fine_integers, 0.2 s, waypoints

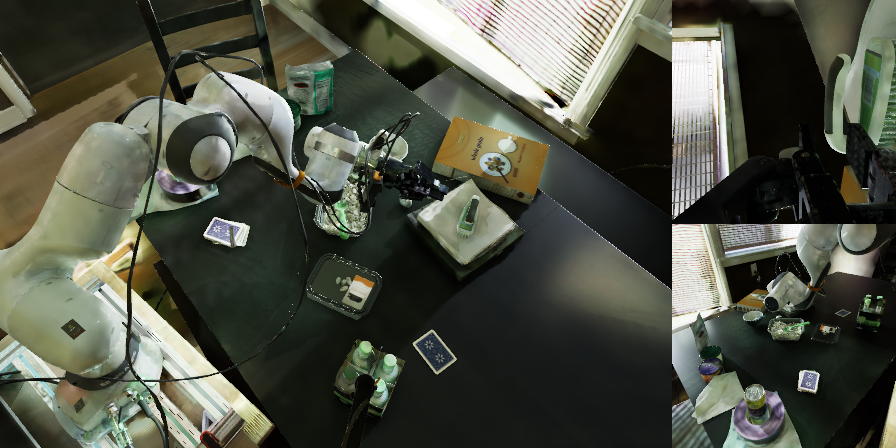R 751 -274 168, 35 -92 -18, -6 17 -98, 24. Camera 82 -510 1086, 40 34 -85, 64 -76 0
75114,-27414,16785,-4065,22077,-18412,2426

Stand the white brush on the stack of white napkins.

75189,-27463,16781,-4117,22041,-18412,2395
